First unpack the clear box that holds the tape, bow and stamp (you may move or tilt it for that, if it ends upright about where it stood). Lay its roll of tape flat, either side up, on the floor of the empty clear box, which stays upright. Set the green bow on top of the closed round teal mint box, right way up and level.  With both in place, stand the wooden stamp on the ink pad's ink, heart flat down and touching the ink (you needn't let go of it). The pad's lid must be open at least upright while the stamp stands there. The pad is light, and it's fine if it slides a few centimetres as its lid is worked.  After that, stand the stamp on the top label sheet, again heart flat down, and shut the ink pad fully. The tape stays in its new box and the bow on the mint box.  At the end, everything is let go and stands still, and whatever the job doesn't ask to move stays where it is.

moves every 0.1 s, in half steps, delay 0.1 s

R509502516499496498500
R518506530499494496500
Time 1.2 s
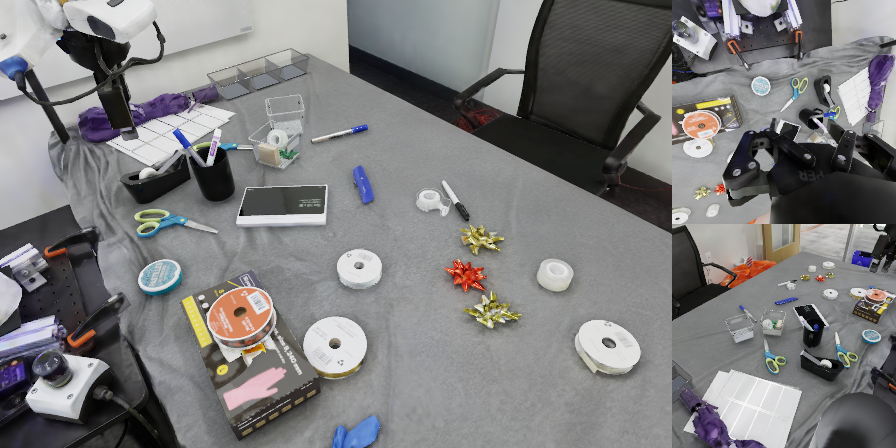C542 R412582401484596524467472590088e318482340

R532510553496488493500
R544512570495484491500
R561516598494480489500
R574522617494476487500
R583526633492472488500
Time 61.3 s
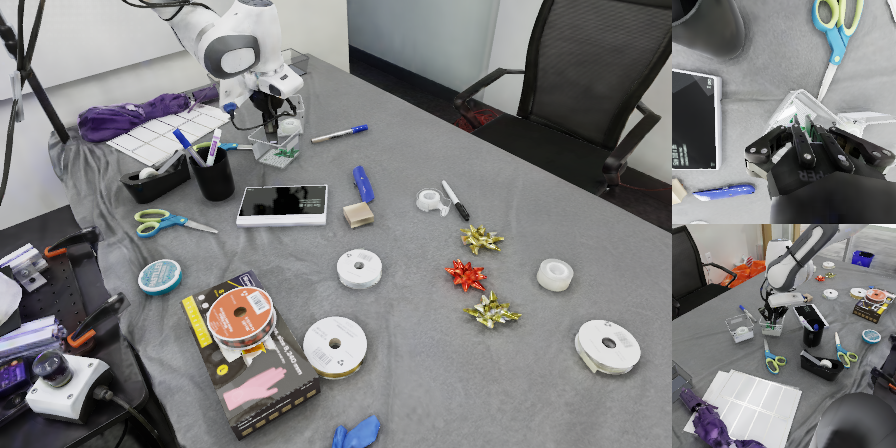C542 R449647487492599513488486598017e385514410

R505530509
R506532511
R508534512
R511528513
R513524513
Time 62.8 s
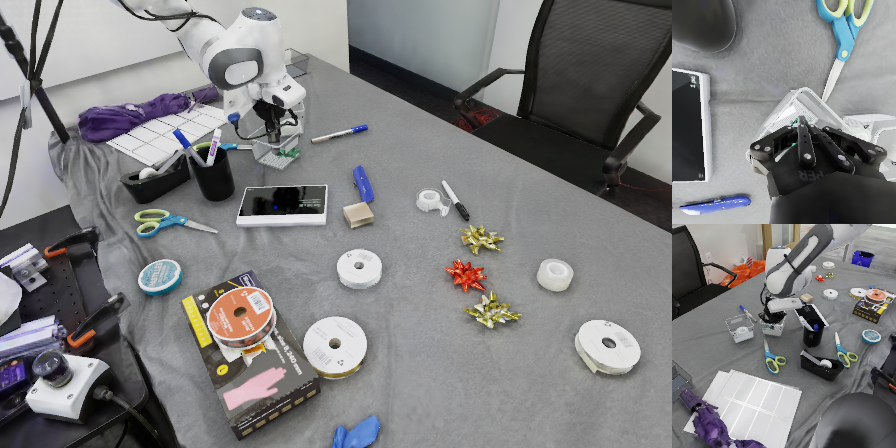C542 R449653488492599515488484598000e387518412

R497496499
R497496499
R497496499
R497496499
R497496499
R497496497
R497496497
R497496497
R497496497
R497496497
R497496497
R497496497
R497498497
R497498497
R497500497
R497500497
R497500497
hold
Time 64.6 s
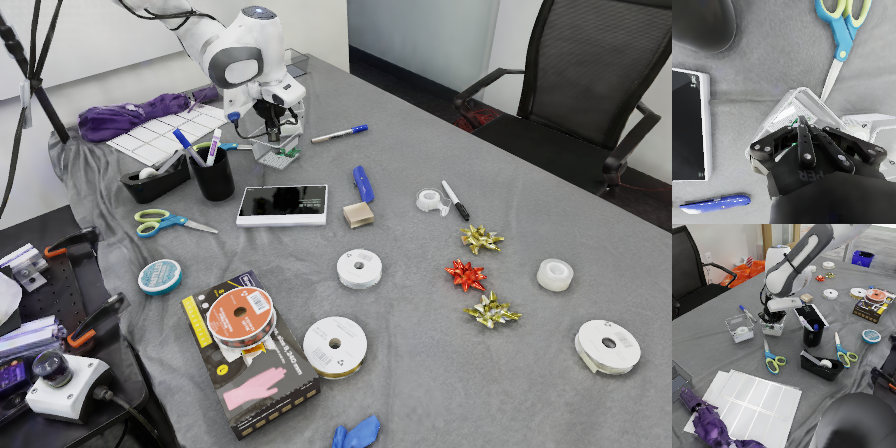C542 R449652488492599515488484598000e387518412

hold
R498500492494486500500
R496498487489470499500
R499498484483456499500
R505498484480450498500
R512500486480446496500
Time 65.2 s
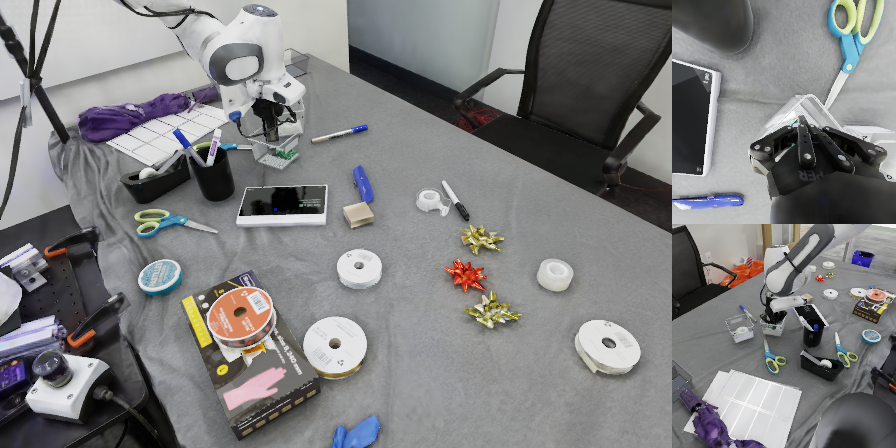C542 R446652485488599507472489595000e387518411

R517504488481446494500
R520508489481444494500
R522512491481444494500
R525516492483444493500
R527518493485444492500
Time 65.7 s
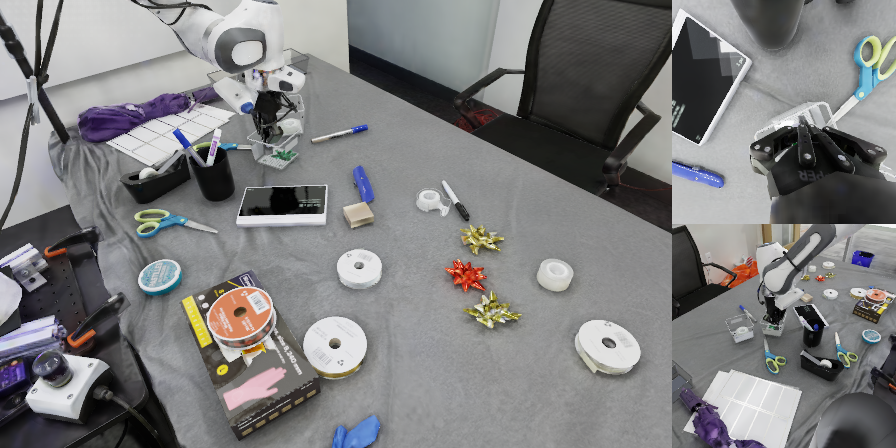C542 R445650482487599494442498581000e386518412

R528520495485444494500
R528520495485442494500
R528518501489458493500
R527518506492474494500
R526516508494486494514
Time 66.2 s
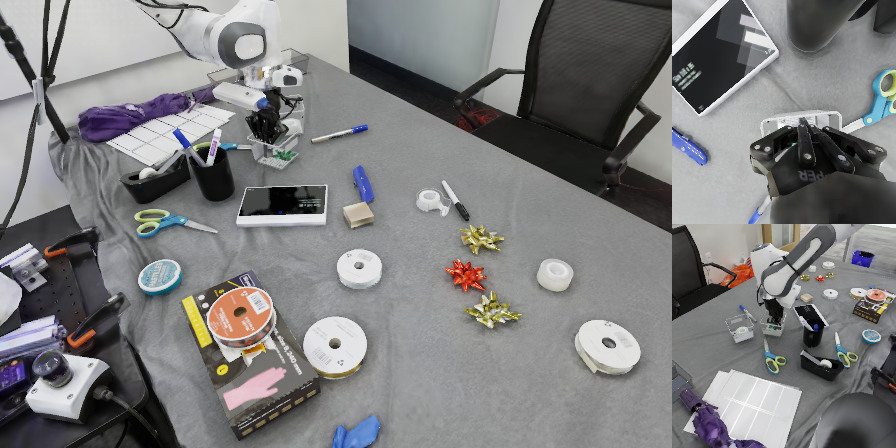C542 R446650479491598485421502562000e386520413

R526516508496492495510
R524516509496494495507
R524516509496496495500
R522516510498496494500
R516510510
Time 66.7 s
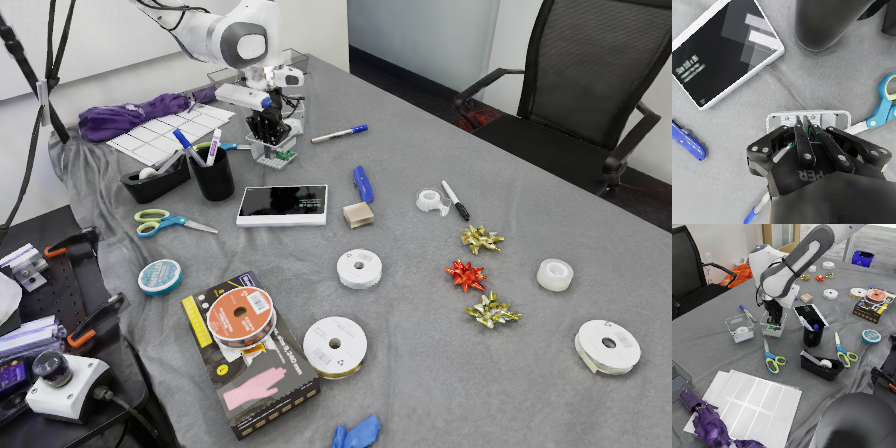C542 R448651479492598483419504559010e386521414

R510508505
R505508503
R504506501
R503506501
R502506499
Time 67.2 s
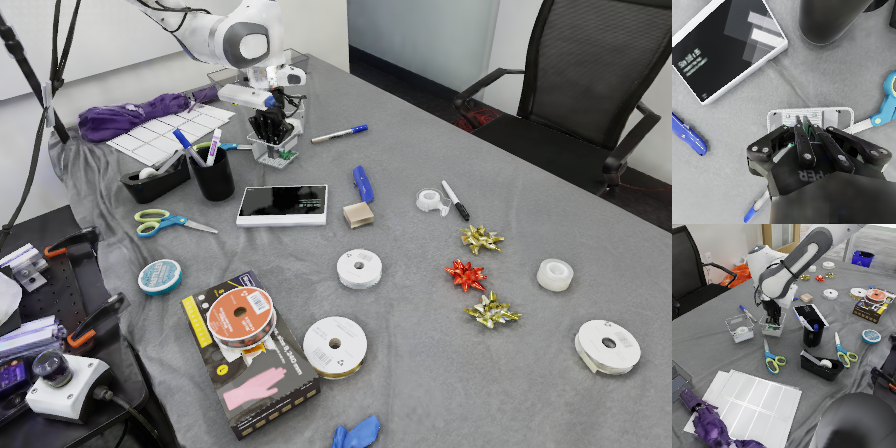C542 R449651480494598483419505558010e387522415

R500506500
R500494500
R500480500
R500468500
R500454500
R499456498
R495458497
R493462498502514499525
R494466502505528496525
R495468504509540495523
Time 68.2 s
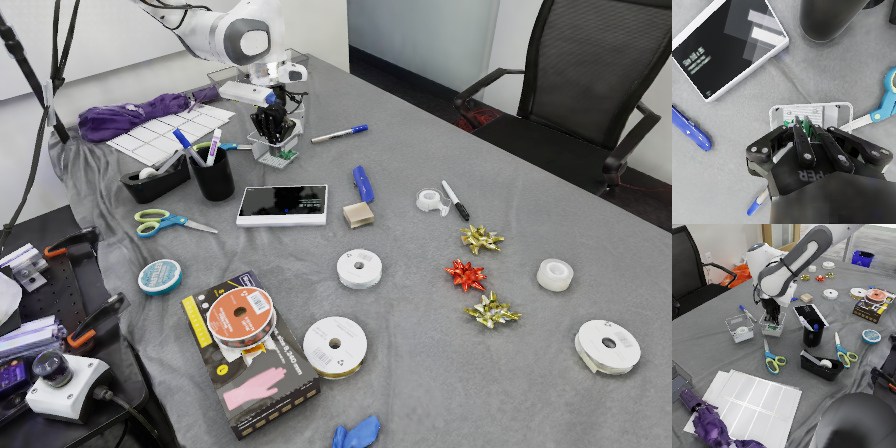C542 R451650481495599484421506561022e386522415

R495470510513546494513
R493476511516550492507
R488488508517550494500
R484488508517550494500
R483484506517552494500
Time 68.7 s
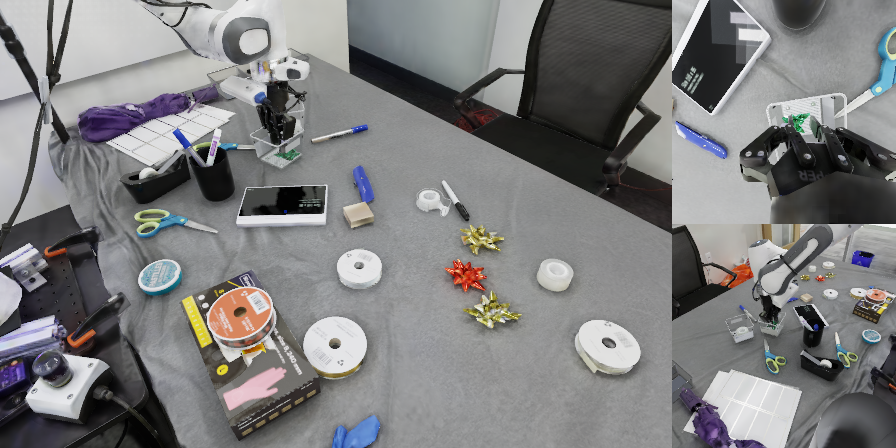C542 R453648484497600491440506580035e385520414

R482486504517552494500
R480486502517552494500
R479486501517552494500
R479486499517552494500
R475486495512538498500
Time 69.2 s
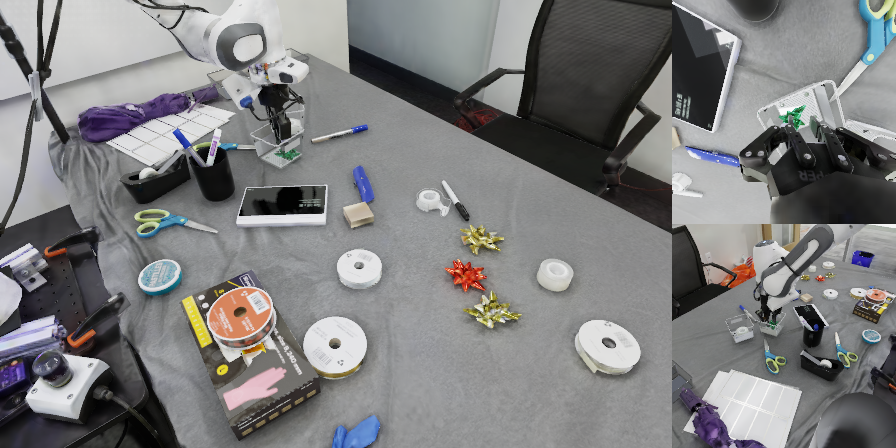C542 R455648487503600500466501594035e384519415

R473484490509526501500
R475484489508516504500
R475482489508510504500
R476482491505508503500
R476482491505508503500
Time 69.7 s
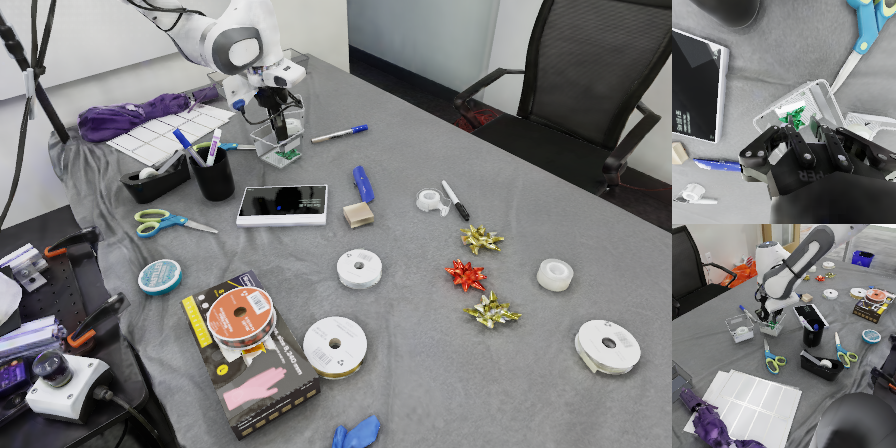C542 R454648487503600502474499597035e382518415

R478482490505506503500
R481484487
R487492487
R492500490
R496504495
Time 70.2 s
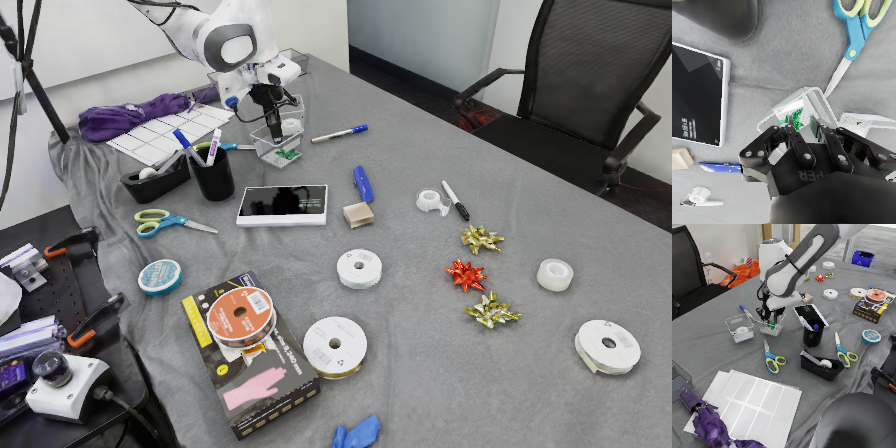C542 R452645486503600504477497597035e381515414

R500508500
R503506503
R504504505
R504504507
R504504507
R504504505
R504504505
R504504505
R504504505
R504502507504510505482
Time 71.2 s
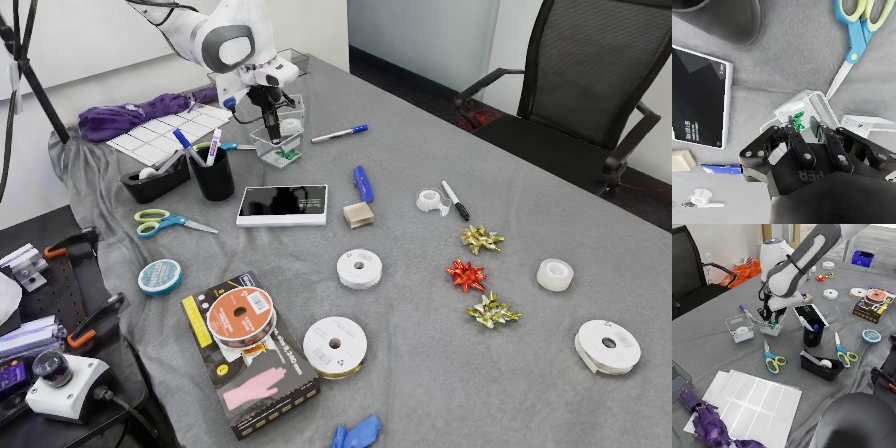C542 R451646485502600504477497597035e381514413

R503502510507522508482
R504500511510534511485
R503498510511540513495
R503498510513544515500
R501496508513544515500
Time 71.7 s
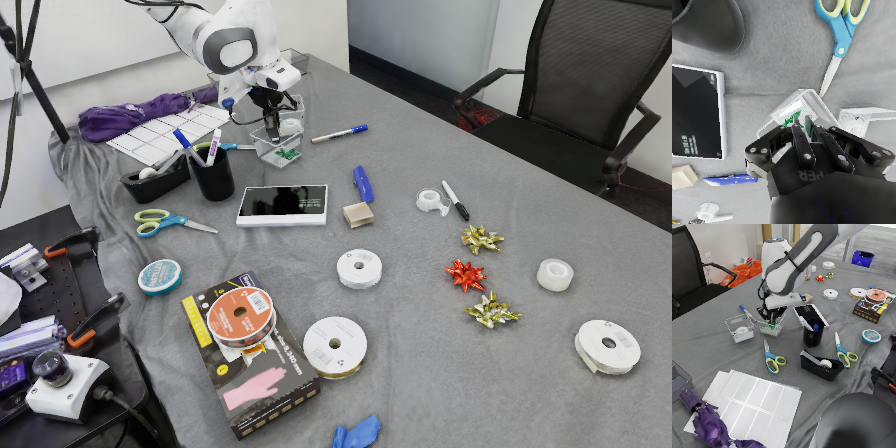C542 R451646487498600510494490599017e382514413

R501496508513544515500
R499496509513544515500
R498498507508532512500
R497498503504522507500
R498500501501512504500
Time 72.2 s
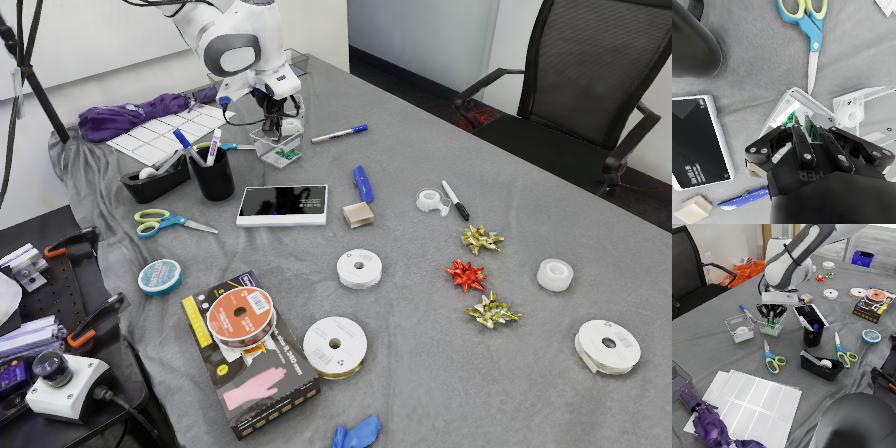C542 R451645489494598517516484597017e384515411

R496500501501508502500
R496508501501506502500
R496518501501506502500
R496526501
R499528503
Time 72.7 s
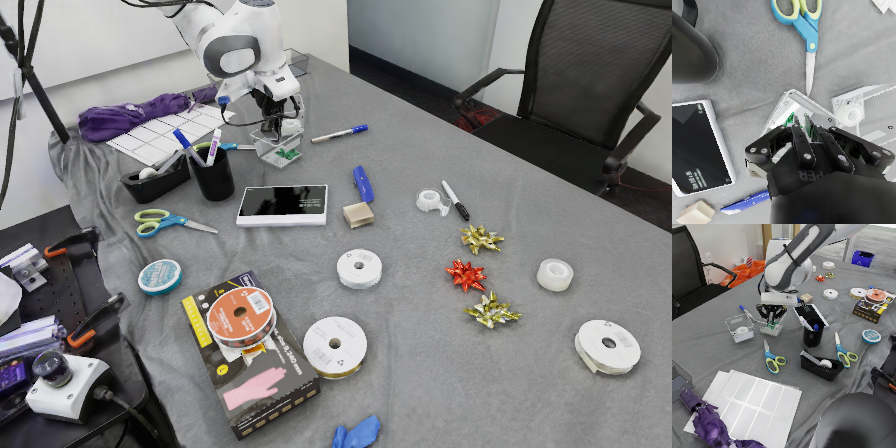C542 R451647489494598518518484597017e384515412

R499526503
R501522504
R502520506
R502520508
R502516506
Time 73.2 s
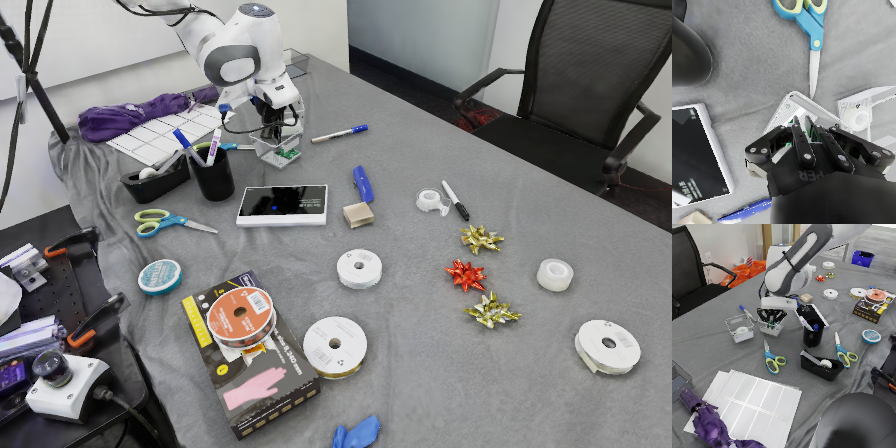C542 R450651490494598518518484597017e385517413

R501514504
R501512502
R501512502
R500512500
R500512500501502502484
R500512500501502502484
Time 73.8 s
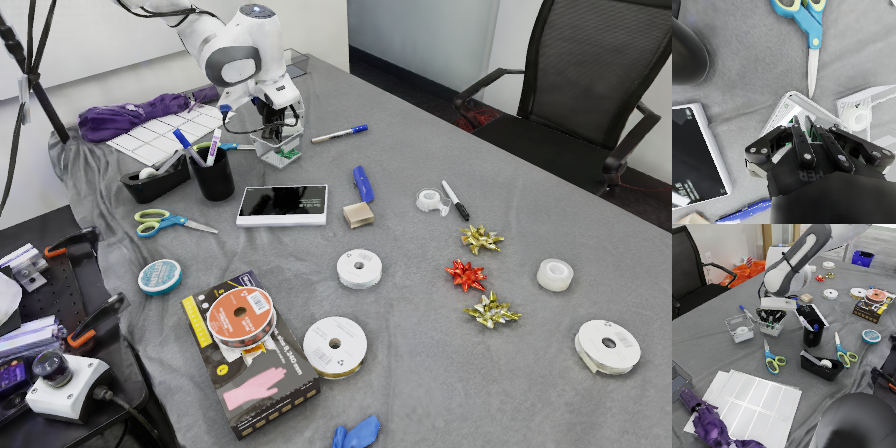C542 R451651490494598518518483597015e385518413

R500512500499502503486
R500504500
hold
hold
R497500497
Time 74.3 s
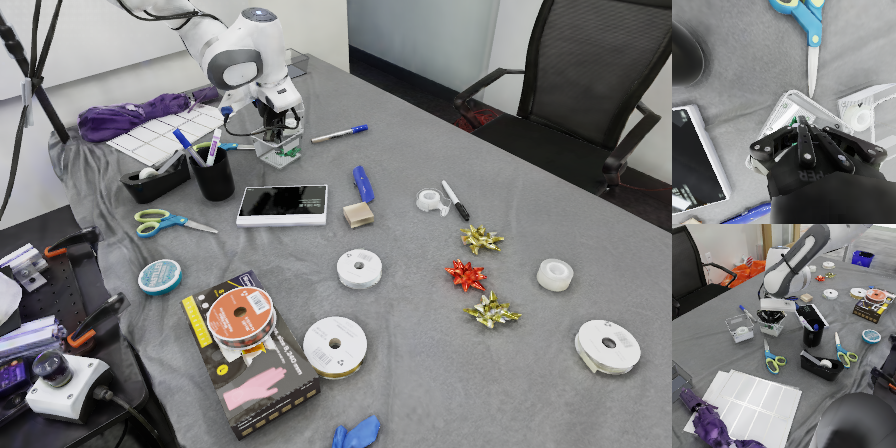C542 R451652490493598519520483597001e386519413

R497500497
R497500497
R497500497
R497500497
R497500497
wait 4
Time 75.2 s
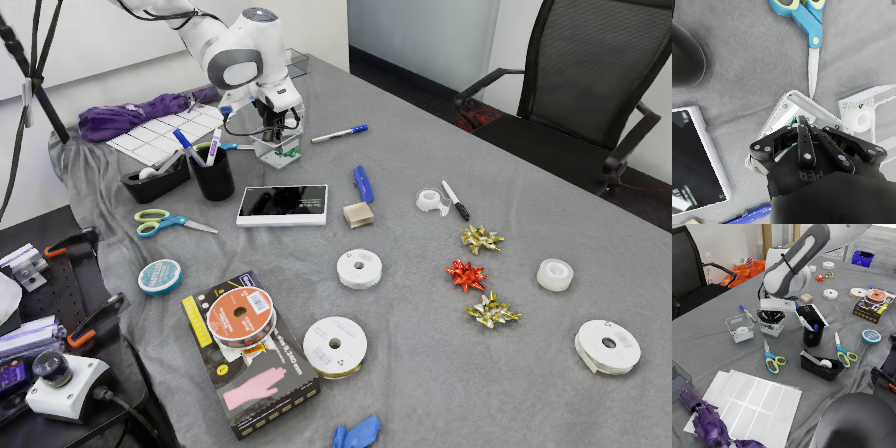C542 R450652490493598518520484597001e386519413

R498498494496486499500
R496498489492472501500
R498498486487458500500
R501496485487452500500
R506494485487450498500
R510494486487448498500
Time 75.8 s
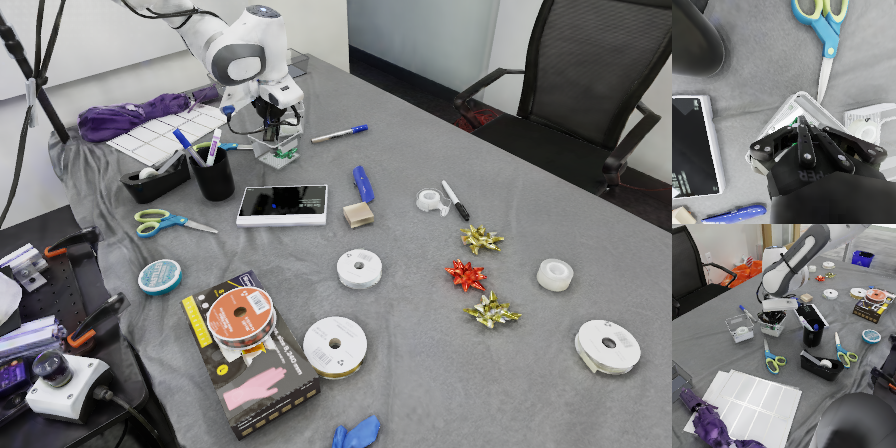C542 R448653488487599509500491600001e386520414

R513494487489448497500
R513494489489448497500
R513494489491446497500
R514494491491446497500
R515492493491446497500
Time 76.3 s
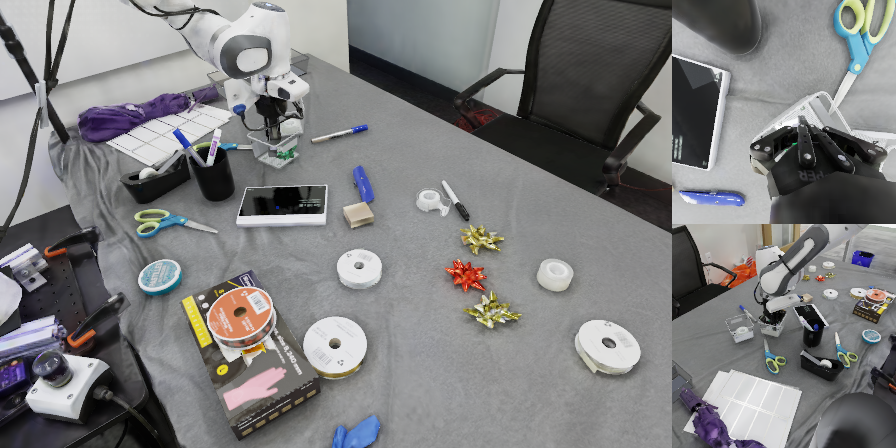C542 R448653484486599498473498596001e387522414

R515492493491446497500
R513494496491446497500
R512496498492446496500
R511496503494458496500
R508498506497472497500
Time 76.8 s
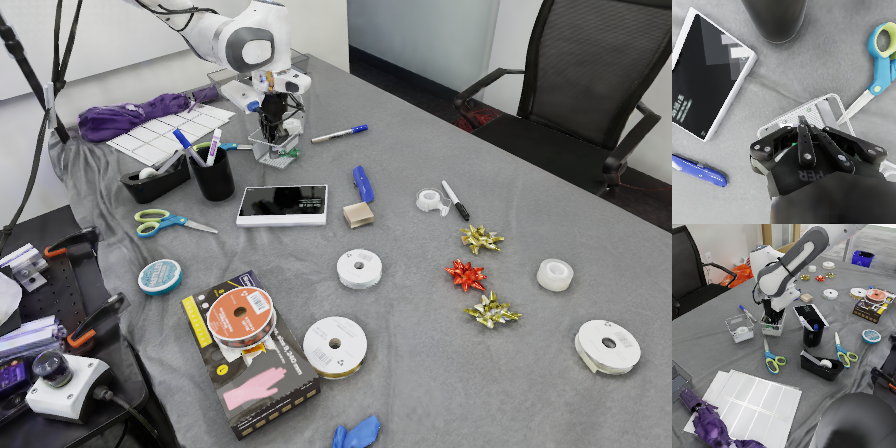C542 R449653481488599487446504584001e387524415

R506498506499484498500
R507498508501488497500
R507498508501490497514
R507498508501492497513
R504500507501494497511
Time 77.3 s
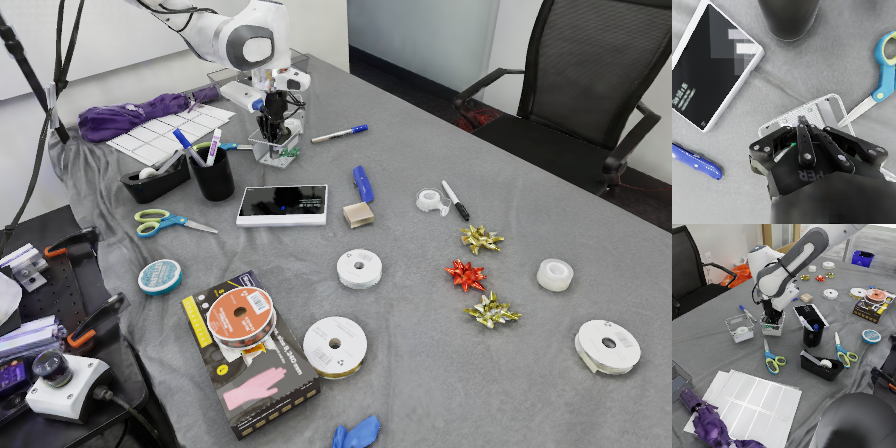C542 R450652481490598486440505580008e387524415

R501504504
R499506503
R499506503
R499506503
R499506503
R499506503
R499506503
R499506503
R499492503
R499480503
R499466503
R499454503
R498442501
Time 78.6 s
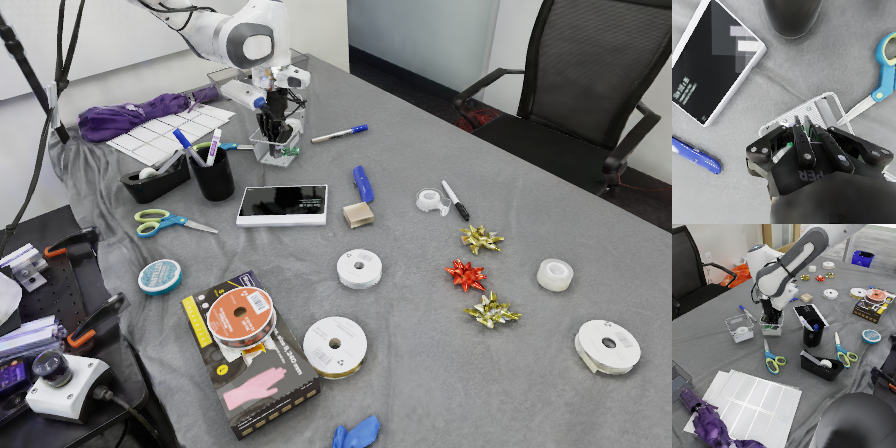C542 R450652482490598486438505578014e387524416

R500430500
R501434496
R499442492
R496452489
R496460487
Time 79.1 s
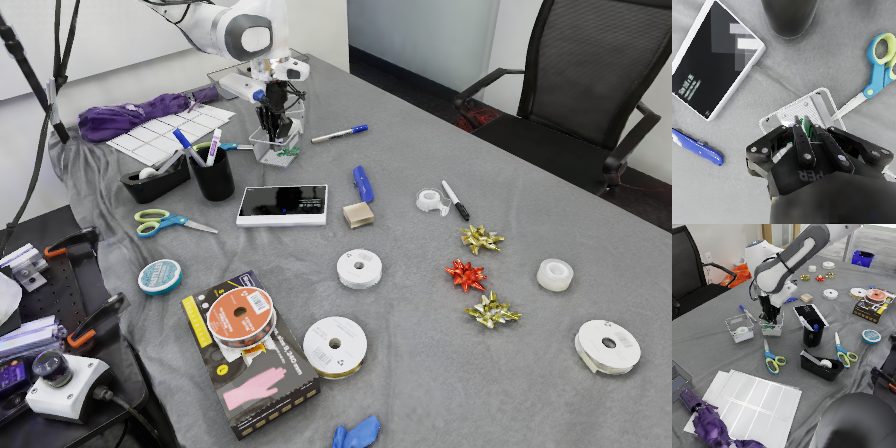C542 R450648484492599487438505578014e386522415

R499464490501516497500
R500464494504530494500
R503468497508544491500
R504474501511552490500
R503480503513554489500
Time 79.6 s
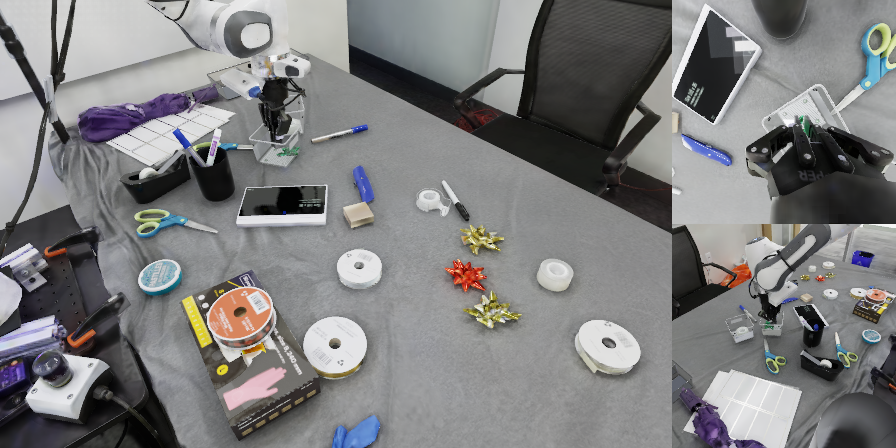C542 R452646484493599489447506585014e386521415

R502482506515556489500
R500482506515556489500
R500480506515556489500
R499478504515556489500
R501478504515558489500
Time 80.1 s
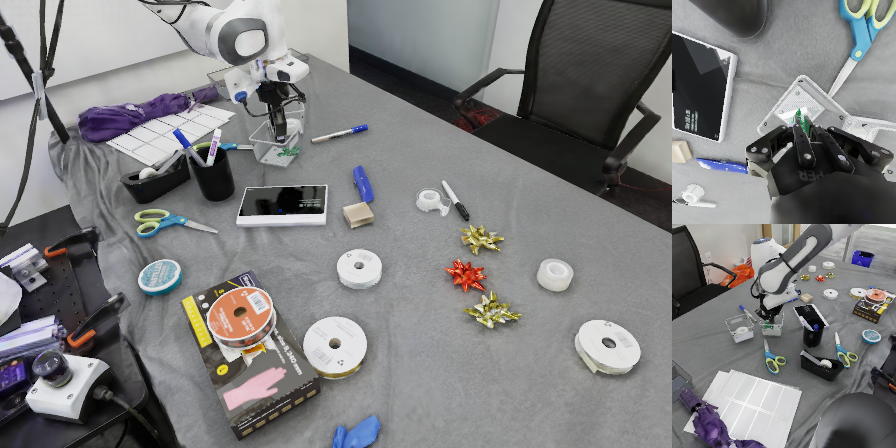C542 R454647487499600498478502598014e384519415

R497478499512544492500
R496476495509528495500
R494476494508518498522
R496476493506512498521
R496476493506510500519
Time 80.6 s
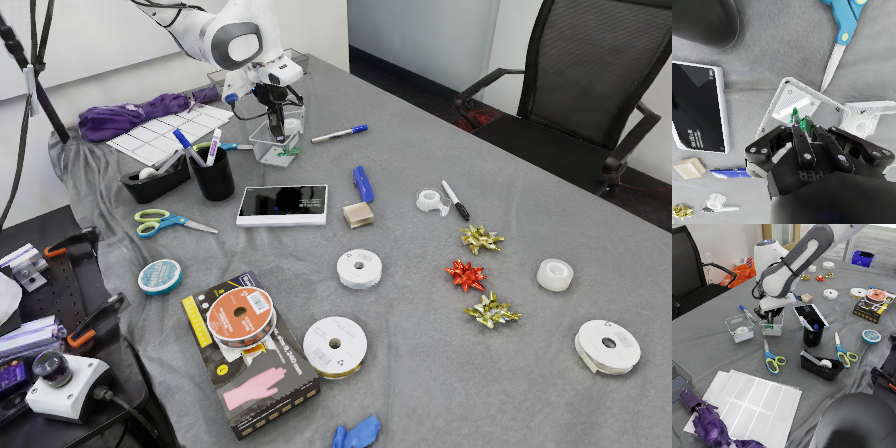C542 R454647488503600501493500600021e382518416

R496476493504510501509
R494478494504508501500
R494484496
R495492497
hold
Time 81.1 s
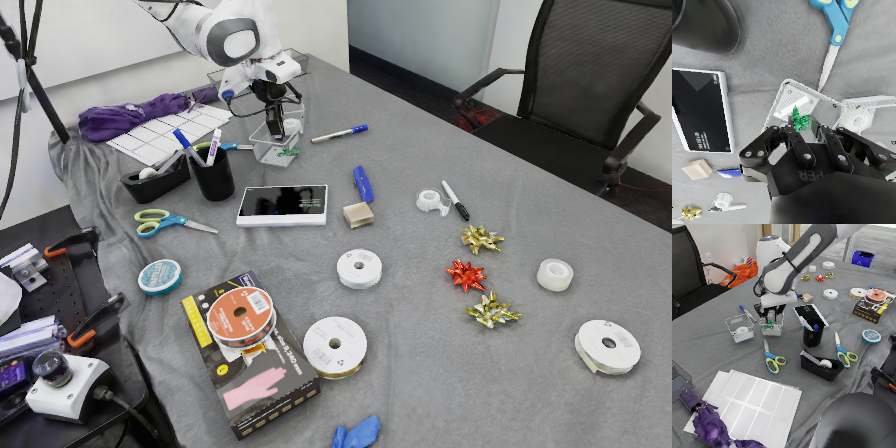C542 R454643487503600503497497600036e380515415

R500504500
R503506501
R503506503
R506504504
R506504504
R506504504
R506504504
R506504504
R506504504
R506504504
R506504504
R503502503
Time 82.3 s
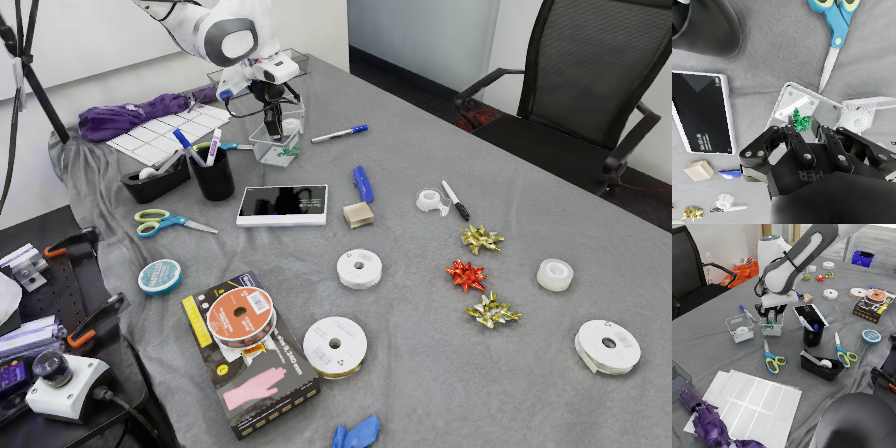C542 R453644487503600503498497600036e380515414

R503502503
hold
hold
hold
hold
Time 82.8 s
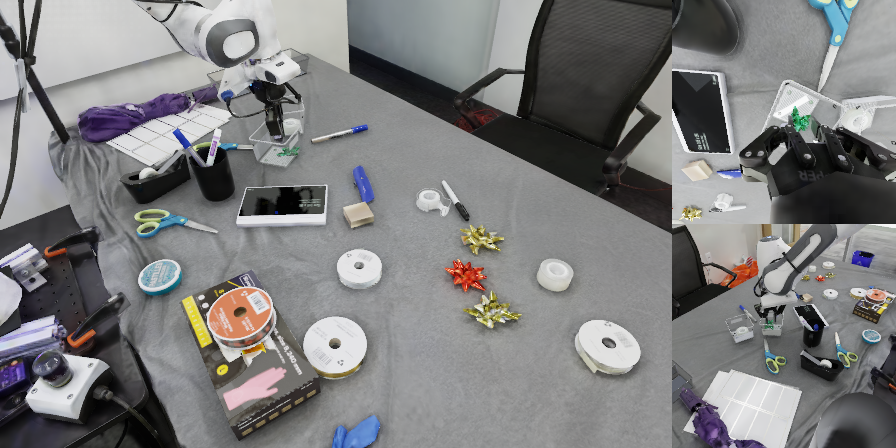C542 R454644487503600503497497600036e380515415

hold
R499498498500500500482
R499498498500500500482
R499498498500498500485
R497498499500498500495
hold
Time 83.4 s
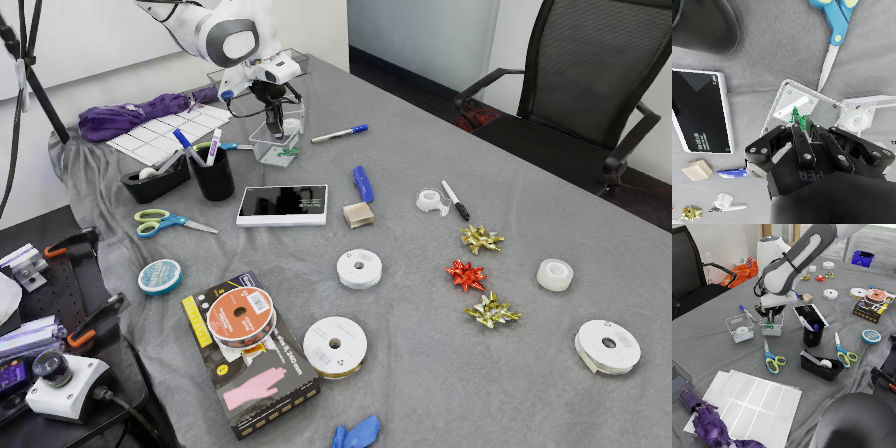C542 R454644487503600503497497600017e380515415

hold
hold
hold
hold
hold
hold
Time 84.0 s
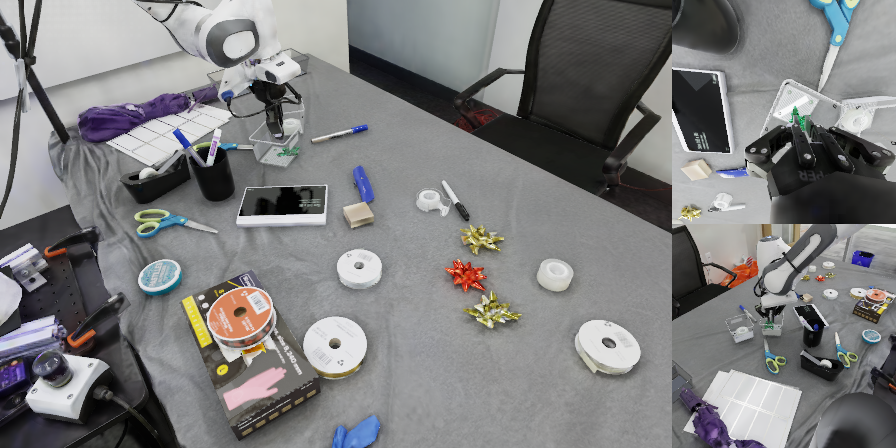C542 R454644487503600503497497600017e380515415

R495500497501486502500
R492500496502470506500
R490500495502458508500
R489500493503452510500
R489500491504450511500
R486498490504450511500
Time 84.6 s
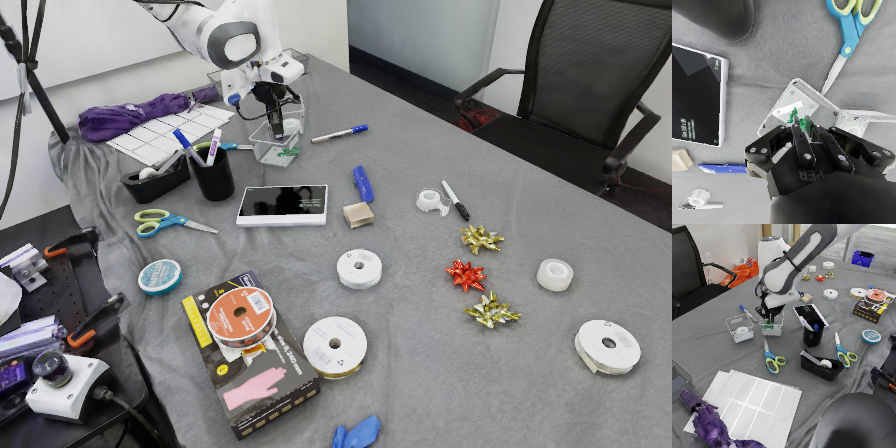C542 R453645487499600506473495596017e383515413

R489496491501464510500
R491494492500480506500
R494492494499490504500
R492492496497494503500
R492502496
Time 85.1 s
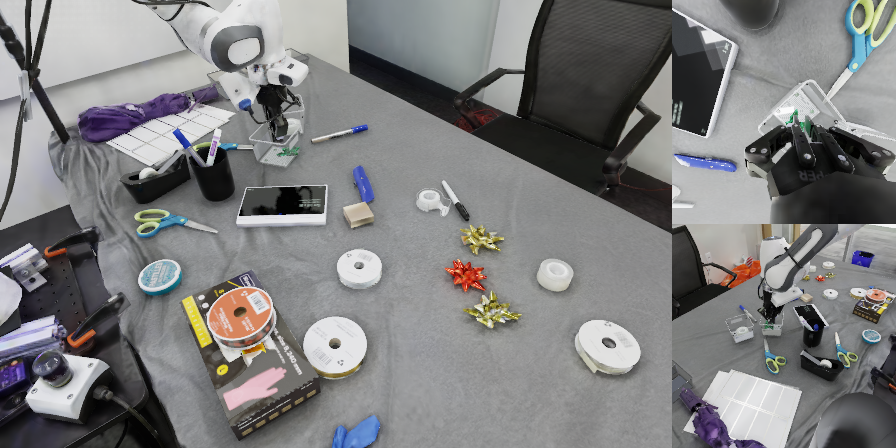C542 R452645487496600507459492591017e385516411

R494512496
R496512495
R501520496
R501526496
R501530496
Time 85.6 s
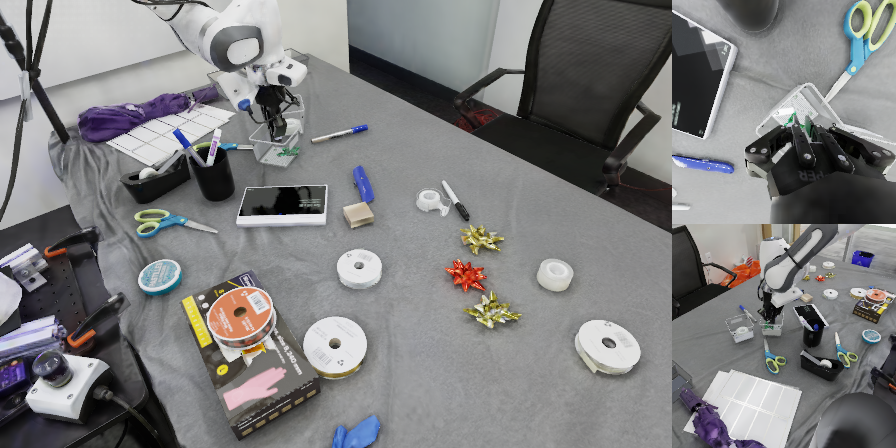C542 R451646487495600507458492591017e385516411

R501532497
R504532501
R507532502
R510528505
R513522506
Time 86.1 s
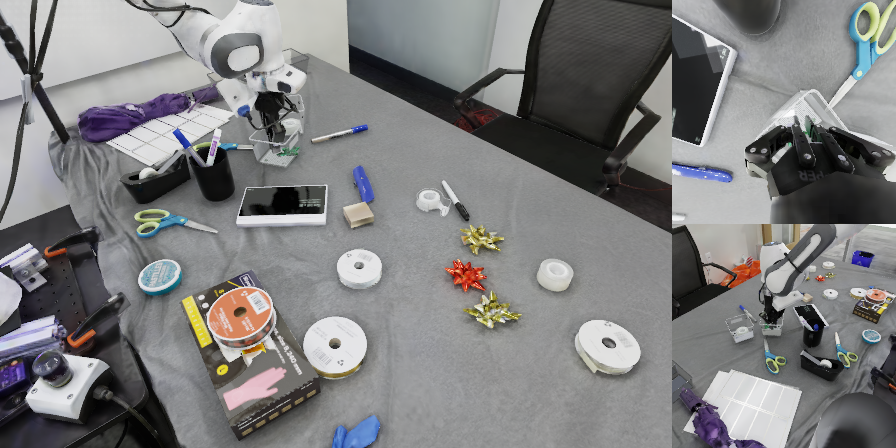C542 R449650486493600505458493591017e386517412

R513516508
R513514508
R513512508
R513512506501500497486
R510510505502502499486
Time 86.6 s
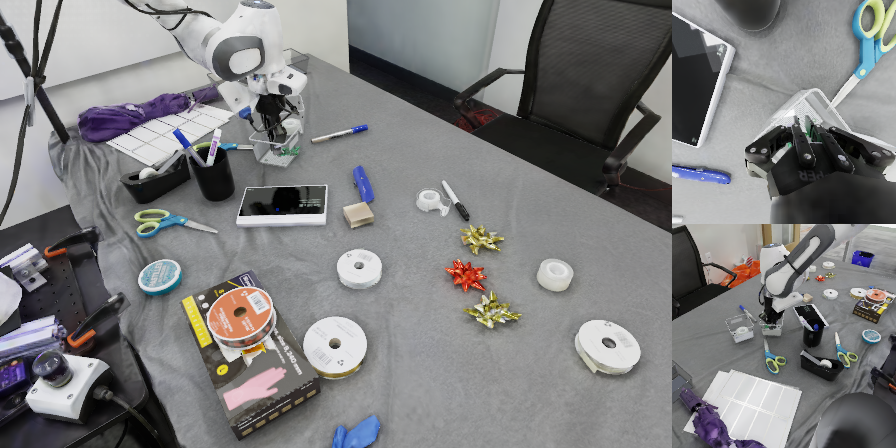C542 R450651486494600505458493590015e386519412

R505506503502502499489
hold
hold
hold
hold
